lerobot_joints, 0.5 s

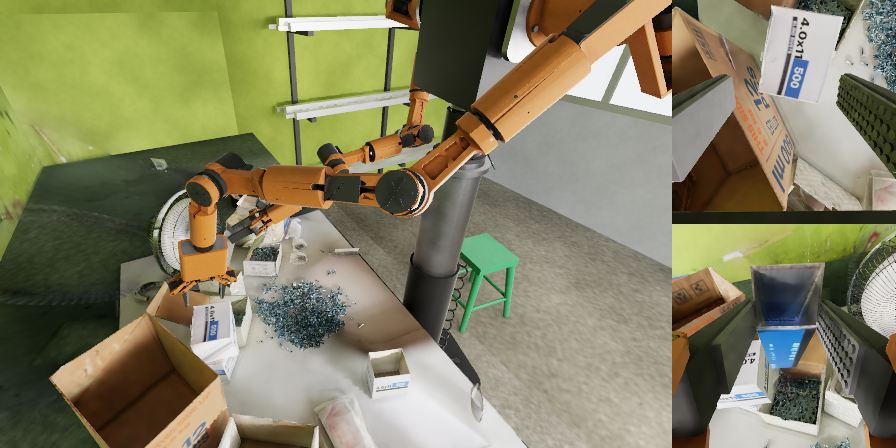R joints 106 -115 -93 -65 -47 20 34, 595 -39 353, 91 7 -41, 2 -99 -13, 40. L joints -134 -96 137 -44 -33 63 43, 668 134 310, 21 -25 -94, -96 -23 -16, 65. Torso joints 330. Base. Camera 506 711 868, -20 -80 -56, -97 24 0
{"right_j1.pos": 106.0, "right_j2.pos": -114.7, "right_j3.pos": -93.2, "right_j4.pos": -64.6, "right_j5.pos": -46.8, "right_j6.pos": 19.8, "right_j7.pos": 34.5, "right_grip.pos": 55, "left_j1.pos": -134.3, "left_j2.pos": -96.2, "left_j3.pos": 137.4, "left_j4.pos": -44.4, "left_j5.pos": -32.6, "left_j6.pos": 63.4, "left_j7.pos": 42.8, "left_grip.pos": 90, "t1.pos": 330.0, "forward.pos": 0.0, "left.pos": 0.0, "turn_left.pos": 0.0}

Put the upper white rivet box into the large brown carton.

{"right_j1.pos": 109.4, "right_j2.pos": -111.4, "right_j3.pos": -99.5, "right_j4.pos": -63.0, "right_j5.pos": -47.2, "right_j6.pos": 24.5, "right_j7.pos": 41.7, "right_grip.pos": 38, "left_j1.pos": -132.3, "left_j2.pos": -95.7, "left_j3.pos": 134.3, "left_j4.pos": -36.8, "left_j5.pos": -34.2, "left_j6.pos": 54.3, "left_j7.pos": 49.7, "left_grip.pos": 26, "t1.pos": 330.0, "forward.pos": -0.2, "left.pos": -0.3, "turn_left.pos": 0.0}
